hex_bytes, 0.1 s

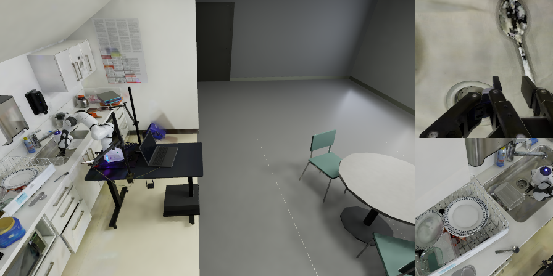R -1739 1639 2090, -20 97 12, 14 15 -98, 30. Camera 1553, 0 56 83, 100 0 0

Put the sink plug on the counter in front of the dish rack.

76D7C58438057B48CDA77
